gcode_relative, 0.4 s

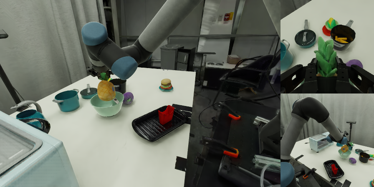R 717 84 189, 53 -45 -72, -65 -76 0, 32. Camera 187 495 421, 53 -71 -46, -81 -59 -4

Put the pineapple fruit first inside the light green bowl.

G91 G1 X0.7 Y-0.4 Z-16.8 A0.0 B0.0 C0.0 S0.2
